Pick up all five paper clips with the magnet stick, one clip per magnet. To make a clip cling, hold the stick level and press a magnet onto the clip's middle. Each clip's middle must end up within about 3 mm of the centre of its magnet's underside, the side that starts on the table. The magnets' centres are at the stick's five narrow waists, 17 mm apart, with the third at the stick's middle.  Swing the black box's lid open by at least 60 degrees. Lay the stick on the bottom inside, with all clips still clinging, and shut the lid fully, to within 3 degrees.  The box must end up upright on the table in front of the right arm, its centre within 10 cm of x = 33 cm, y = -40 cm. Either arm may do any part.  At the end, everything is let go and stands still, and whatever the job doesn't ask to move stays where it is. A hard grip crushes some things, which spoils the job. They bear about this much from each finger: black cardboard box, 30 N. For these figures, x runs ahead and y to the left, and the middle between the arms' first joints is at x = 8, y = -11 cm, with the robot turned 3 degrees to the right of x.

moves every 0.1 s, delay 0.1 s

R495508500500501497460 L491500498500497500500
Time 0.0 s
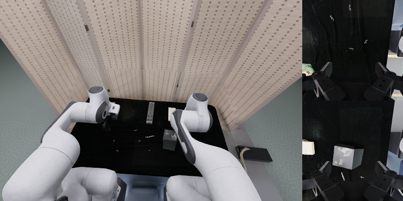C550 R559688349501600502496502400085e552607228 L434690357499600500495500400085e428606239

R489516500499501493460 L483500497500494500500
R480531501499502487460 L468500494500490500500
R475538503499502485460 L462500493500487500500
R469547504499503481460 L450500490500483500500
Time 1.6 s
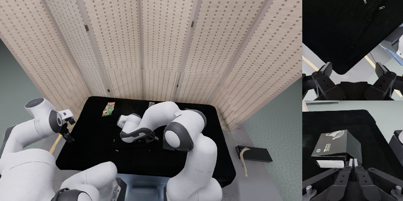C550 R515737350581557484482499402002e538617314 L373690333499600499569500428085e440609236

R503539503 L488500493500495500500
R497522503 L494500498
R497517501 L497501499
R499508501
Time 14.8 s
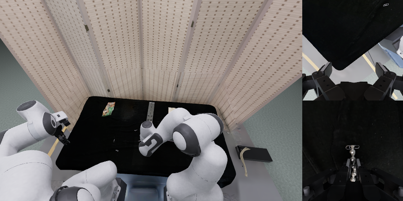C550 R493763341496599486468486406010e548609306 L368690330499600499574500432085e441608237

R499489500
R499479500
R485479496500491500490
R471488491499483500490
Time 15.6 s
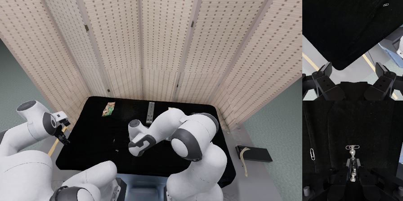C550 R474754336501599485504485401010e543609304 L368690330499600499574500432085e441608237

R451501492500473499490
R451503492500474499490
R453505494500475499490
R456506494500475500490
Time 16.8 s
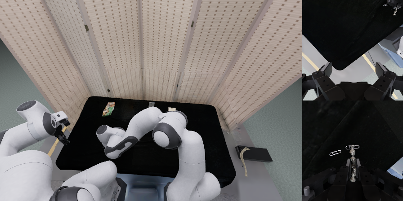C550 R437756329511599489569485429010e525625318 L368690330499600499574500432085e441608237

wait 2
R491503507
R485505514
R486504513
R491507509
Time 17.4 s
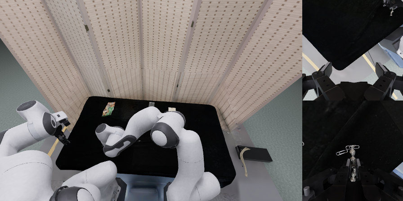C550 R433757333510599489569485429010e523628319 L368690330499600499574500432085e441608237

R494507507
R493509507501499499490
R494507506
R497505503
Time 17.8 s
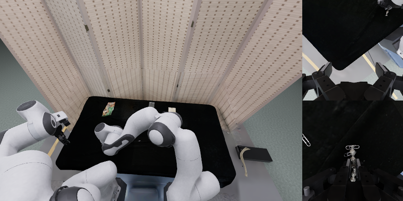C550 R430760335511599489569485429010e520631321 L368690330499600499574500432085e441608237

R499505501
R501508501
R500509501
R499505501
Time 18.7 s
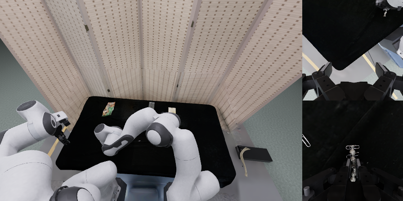C550 R430763336512599490569485430010e519633322 L368690330499600499574500432085e441608237

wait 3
R500490500
R500480500
R498479504500508500490
R497486507499516500490
R495497511499521500490
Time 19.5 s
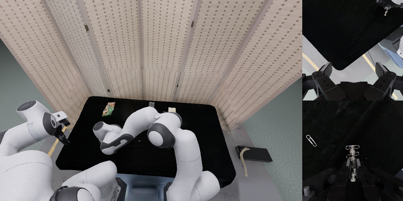C550 R429757337511599490566485426010e520630320 L368690330499600499574500432085e441608237

R492498513500524500490
R490498513500525500490
R490498512500525500490
R491499513500525500490
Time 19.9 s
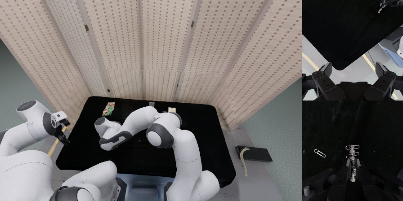C550 R426756342506599486532485406010e519631320 L368690330499600499574500432085e441608237

R491500514500525500490
R491500512500524500490
R491501512500523500490
R493500510500519500490
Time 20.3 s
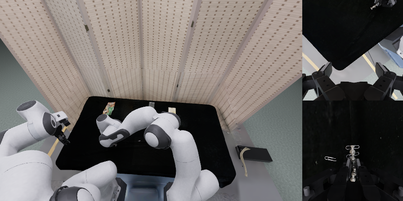C550 R423756348501599485496485401010e517632320 L368690330499600499574500432085e441608237

R494500508500515500490
R496500504500510500490
R497500503500506501490
hold
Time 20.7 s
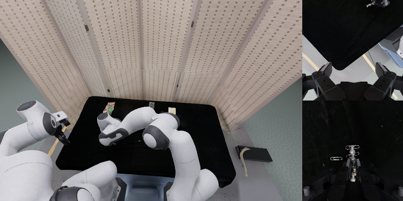C550 R421757351498599486477486404010e516633320 L368690330499600499574500432085e441608237

hold
hold
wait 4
R509501508
R515502515
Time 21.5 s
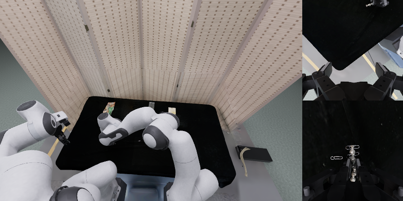C550 R421757352497599486475485404010e516633320 L368690330499600499574500432085e441608237

R514503514
R508505509
R505507505
R506509508
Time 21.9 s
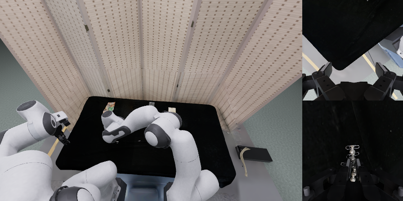C550 R426758356497599485475485404010e518633321 L368690330499600499574500432085e441608237

R506508508499500500490
R501507503
R498506501
R498507500
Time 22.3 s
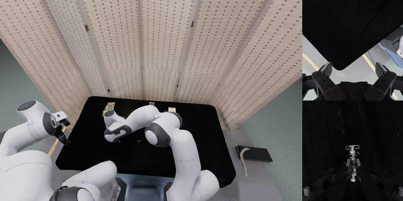C550 R428761359497599485475484404010e519634323 L368690330499600499574500432085e441608237

R499509501
R499507502
R499503502
R499501502
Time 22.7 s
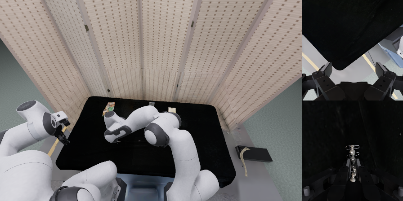C550 R428763358497599484475484405010e518635323 L368690330499600499574500432085e441608237

R499500501
R500499501
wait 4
R500491501
R500481502
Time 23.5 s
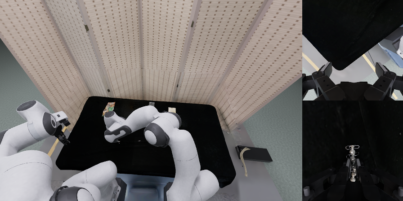C550 R428762359497599485475484404010e518635323 L368690330499600499574500432085e441608237

R511480508500508500490
R521486513500515500490
R532496520500521500490
R533497522500524500490
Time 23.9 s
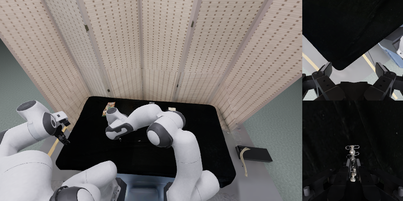C550 R434756363495599486461485409010e522630321 L368690330499600499574500432085e441608237

R534497523500525500490
R535499523501525501490
R533502522501524501490
R531503521500523501490
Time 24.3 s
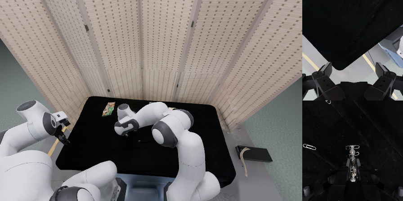C550 R447755372491599488433485427010e528625319 L368690330499600499574500432085e441608237

R524502517500519500490
R519502514500515500490
R511502507500510500490
R507501505500506500490
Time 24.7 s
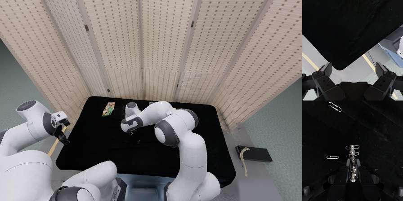C550 R459756380488599491415485450010e531623319 L368690330499600499574500432085e441608237

R503500503500503500490
hold
hold
hold
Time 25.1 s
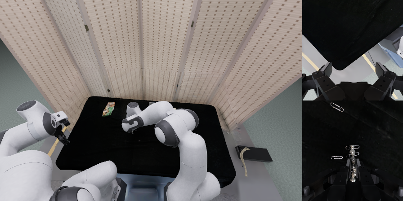C550 R460756381488599492413485453010e532623319 L368690330499600499574500432085e441608237

R512502495
R523503492
R523503493
R516503495
R510505495500499501490
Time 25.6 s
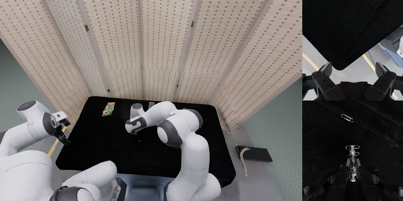C550 R468757379488599492412486454010e534620317 L368690330499600499574500432085e441608237

R513506495
R513505497
R505502498
R500503498
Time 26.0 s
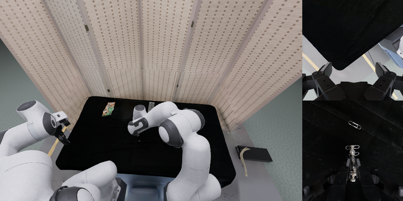C550 R473760377488599492413485453010e536620317 L368690330499600499574500432085e441608237

R499506500
R500509500
R500509501
R500507501
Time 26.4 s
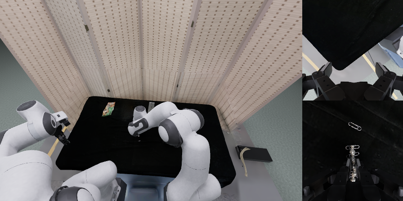C550 R473762376487599492413485453010e536621318 L368690330499600499574500432085e441608237

R500503502
R500502502
R499500501
R500499501
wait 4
R500490500
R500481500
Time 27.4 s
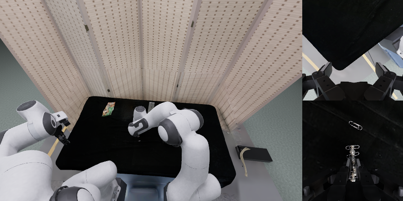C550 R473762377487599492413485453010e536621318 L368690330499600499574500432085e441608237

R502481496500507500490
R504488492500515500490
R507498488500519500490
R506499489501520501490
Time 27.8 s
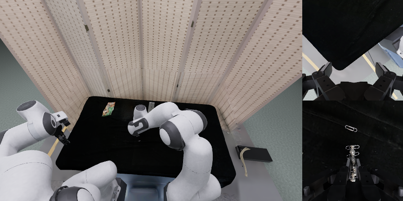C550 R474756376487599493408485463010e536617314 L368690330499600499574500432085e441608237

R505500491500518501490
R505501492500515500490
R502501495500510500490e488496489
R501499497501506500490e486496488
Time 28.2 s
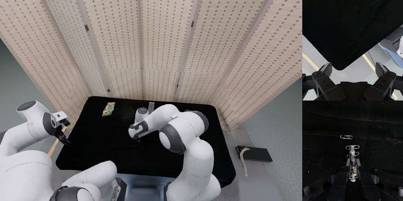C550 R476756372485599497402485490010e535614309 L368690330499600499574500432085e441608237

R499499498
hold
R503501502
hold
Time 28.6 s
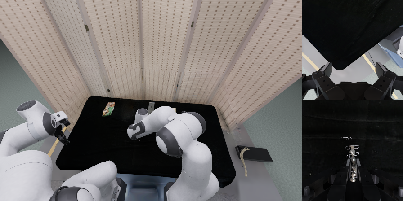C550 R476756371485599498401485493010e532613307 L368690330499600499574500432085e441608237

R498501499
hold
hold
hold
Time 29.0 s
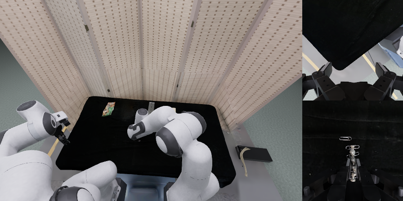C550 R476756371485599498401485493010e532613307 L368690330499600499574500432085e441608237

hold
R505502487
R508504476
R507502478
R504502485
R503504489e492498492
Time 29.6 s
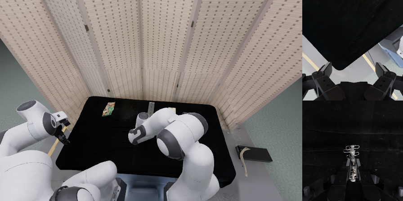C550 R479758364485599498401485493010e533612304 L368690330499600499574500432085e441608237

R505507485e490498491
R503505487
R502501494
R503503500
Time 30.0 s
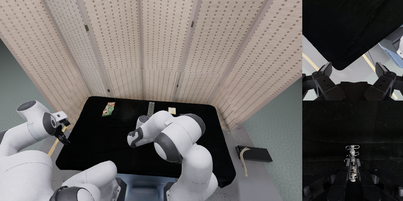C550 R480760359485599498401485493010e530611302 L368690330499600499574500432085e441608237

R500505500
R499508499
R499508500
R499506501e491503500
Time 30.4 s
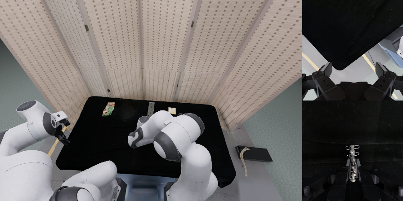C550 R480762359485599498401485493010e529612303 L368690330499600499574500432085e441608237

R499503500e492502498
R499501499
R500500499
R501498500
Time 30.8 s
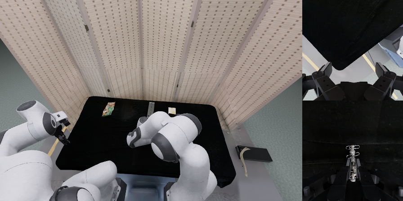C550 R480763359485599499401485493010e527613303 L368690330499600499574500432085e441608237

hold
hold
hold
hold
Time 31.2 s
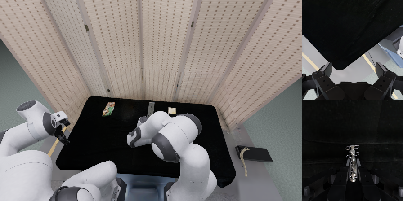C550 R480763359485599498401485493010e528612302 L368690330499600499574500432085e441608237

R501490500
R501480500
R511466500500498499490
R521461500500495498490
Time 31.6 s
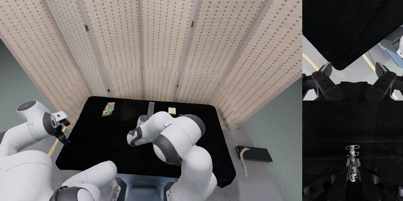C550 R481757359485599498401485492010e531610299 L368690330499600499574500432085e441608237

R534454503500493497490
R538450504500491497490
R547454505500489497490
R552463505500487497490
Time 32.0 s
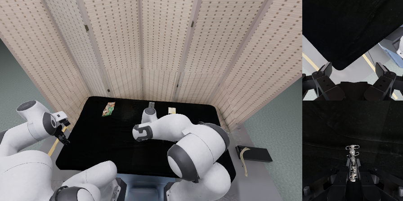C550 R494738361489599497402489481010e542602285 L368690330499600499574500432085e441608237

R561484507501485496490
R564496508502484496490
R563508506502485496490
R560509507502485497490
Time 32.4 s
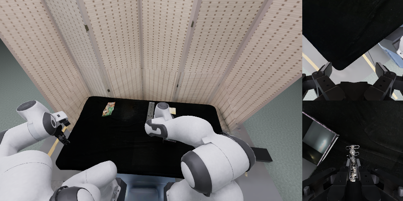C550 R520731364496600497408495460010e552599276 L368690330499600499574500432085e441608237

R548509507502488497490
R538509506502491498490
R523507503501493499490
R515506502501495499490
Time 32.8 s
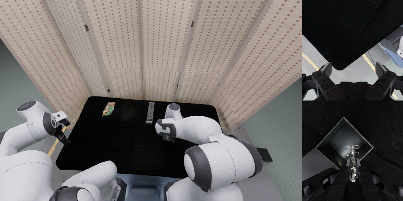C550 R539735366500600499416499446010e554599276 L368690330499600499574500432085e441608237

R506502502
R501501501
hold
hold
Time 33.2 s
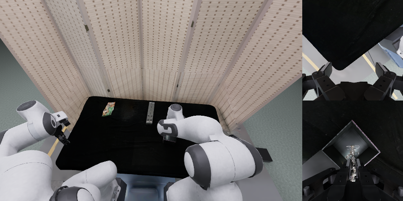C550 R542735366501600499418500443010e555599277 L368690330499600499574500432085e441608237

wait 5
R505506496500502501490
R510512491499503501490
R512523490
R508530494500501500490
R502535499
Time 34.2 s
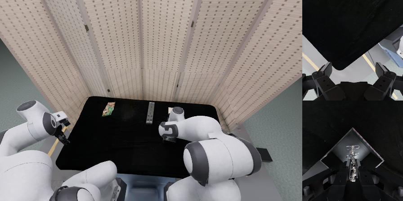C550 R545742363500600498416499446010e554600280 L368690330499600499574500432085e441608237

R500535500
R499528501
R499522502
R500515502
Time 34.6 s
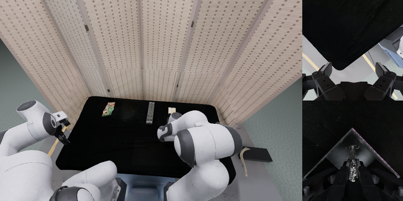C550 R545755363500600499416500446010e549603293 L368690330499600499574500432085e441608237

R500511501
R501505500
R500501501
hold
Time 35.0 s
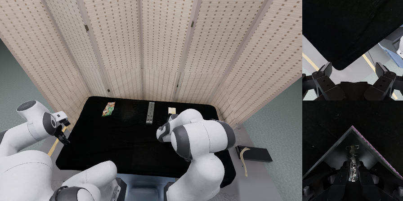C550 R545759363500600499416499446010e547605297 L368690330499600499574500432085e441608237

hold
hold
R500500500500500500514
R500500500500500500507
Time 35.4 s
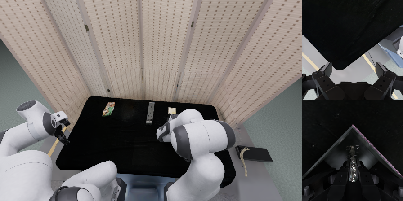C550 R545759363500600499416500446010e547605297 L368690330499600499574500432085e441608237

R500500500500500500507
hold
hold
hold
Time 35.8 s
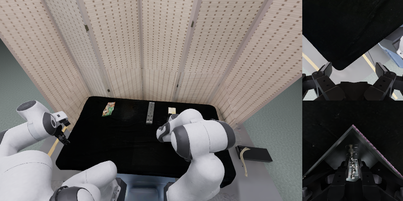C550 R545759363500600499416500446017e548605296 L368690330499600499574500432085e441608237

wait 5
R500491500
R500482500
R500467499
R501461498
R500456499
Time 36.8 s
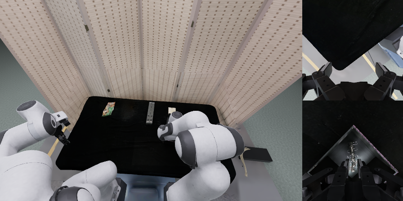C550 R545750364500600499416499446017e551602289 L368690330499600499574500432085e441608237

R499454501
R491466509
R485479516
R485494516
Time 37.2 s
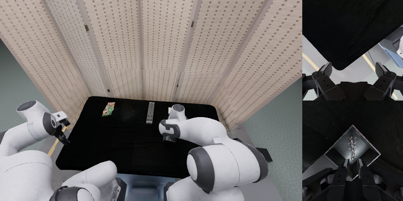C550 R543734366500600500416499446017e556599274 L368690330499600499574500432085e441608237

R489497511
R497498504
hold
hold
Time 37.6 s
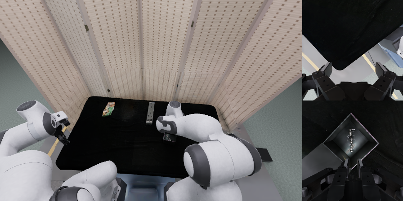C550 R540732370500600499416500446017e554599277 L368690330499600499574500432085e441608237

hold
R496500502498498498482
R492500505497495495482
R485499511494491491487
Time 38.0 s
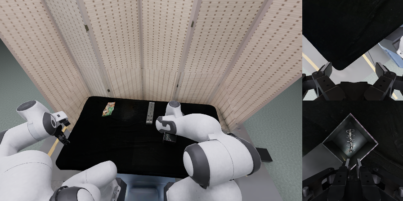C550 R538732370502600497417500444009e553600279 L368690330499600499574500432085e441608237

R482499514493490488500
R478498518490487485500
R477497520489485483500
R477498522488484482500
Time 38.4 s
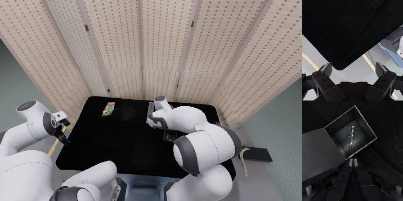C550 R530732375520597488429506430002e546603289 L368690330499600499574500432085e441608237

R478498523489484482499
R491503526489484483499
R501506529489484483499
R514512533489484483499
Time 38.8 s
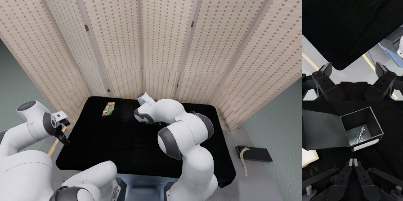C550 R523733384548586480450508414002e534612305 L368690330499600499574500432085e441608237

R517514533489484483499
R521512530490485484499
R523510528490486485499
R529504513495491491499
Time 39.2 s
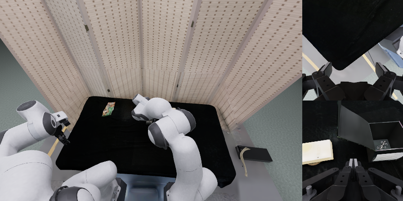C550 R530739396570569481473501404002e526624317 L368690330499600499574500432085e441608237

R533500500499497496499
R524482486
R509469482
R494467476
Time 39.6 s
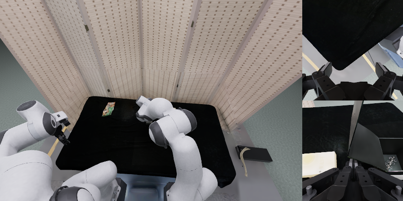C550 R541736396575564482477500403002e527623317 L368690330499600499574500432085e441608237

R493472471
R496483466
R496487464
R497495461
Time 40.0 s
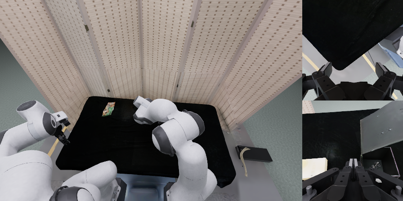C550 R538727386575564483478500402002e530615308 L368690330499600499574500432085e441608237

R498502461
R501511463
R503516466
R503520471
